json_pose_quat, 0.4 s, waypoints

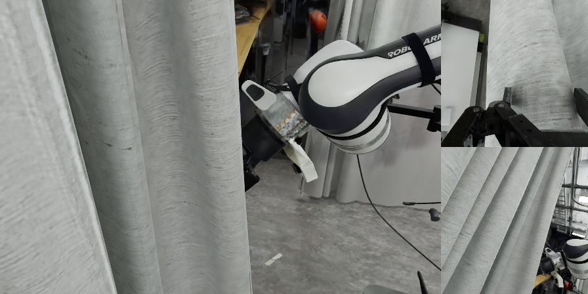R 522 -102 337, 61 38 -69, -52 85 0, 69. Camera 307 372 736, 31 -80 -51, -93 -36 0
{"arm": {"position": [0.522, -0.102, 0.337], "rotation": [0.376, -0.250, 0.885, 0.108], "gripper": 0.069}}

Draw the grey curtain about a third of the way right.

{"arm": {"position": [0.515, -0.108, 0.338], "rotation": [0.368, -0.252, 0.889, 0.104], "gripper": 0.088}}
